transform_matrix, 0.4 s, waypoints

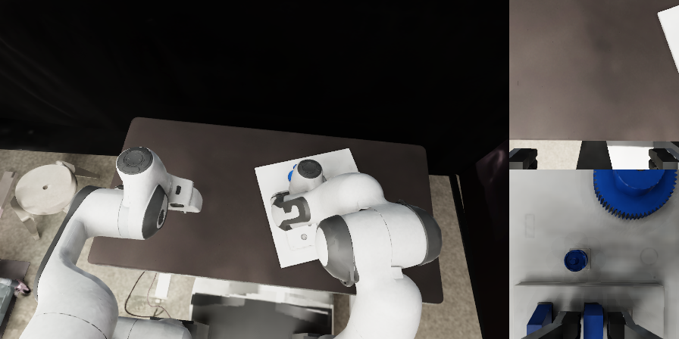R 486 -126 31, 0 0 -100, 32 -95 0, 18. L 332 253 310, 1 0 -100, -1 -100 0, 78. Camera 40 1 1189, 44 3 -90, 10 -100 1
right matrix: 0.946 0.325 0.001 0.486 0.325 -0.946 -0.004 -0.126 -0.001 0.004 -1.000 0.031; gripper: 0.018
left matrix: 1.000 -0.007 0.013 0.332 -0.007 -1.000 -0.003 0.253 0.013 0.003 -1.000 0.310; gripper: 0.078

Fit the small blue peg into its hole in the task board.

right matrix: 0.946 0.325 -0.002 0.502 0.325 -0.946 -0.003 -0.157 -0.003 0.002 -1.000 0.065; gripper: 0.020
